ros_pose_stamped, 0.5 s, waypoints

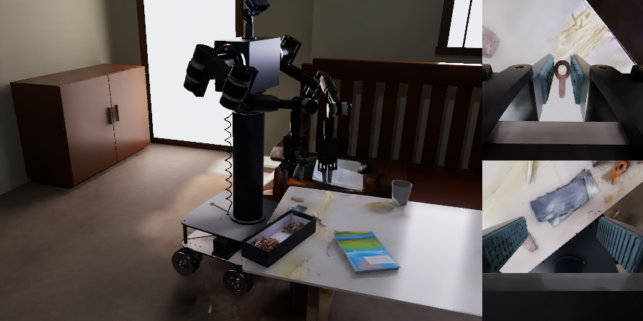R 356 -140 158, 0 0 -100, -50 -86 0, 76. L 433 98 90, 5 -3 -100, 60 80 0, 18. Base. Camera 1047 -1779 894, -47 81 -34, 86 50 0
right_pose: {position: {x: 0.3562, y: -0.1405, z: 0.1582}, orientation: {x: -0.965, y: 0.261, z: 0.003, w: 0.000}}
right_gripper: {position: 0.0757}
left_pose: {position: {x: 0.4329, y: 0.0980, z: 0.0900}, orientation: {x: 0.315, y: 0.949, z: -0.008, w: 0.026}}
left_gripper: {position: 0.0185}
base: {forward: 0.0000, left: 0.0000, turn_left: 0.000}

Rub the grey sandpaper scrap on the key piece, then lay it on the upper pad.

right_pose: {position: {x: 0.3561, y: -0.1403, z: 0.1580}, orientation: {x: -0.967, y: 0.254, z: 0.004, w: 0.000}}
right_gripper: {position: 0.0775}
left_pose: {position: {x: 0.4141, y: 0.1077, z: 0.1109}, orientation: {x: 0.589, y: 0.807, z: -0.029, w: 0.040}}
left_gripper: {position: 0.0159}
base: {forward: -0.0007, left: 0.0003, turn_left: 0.000}
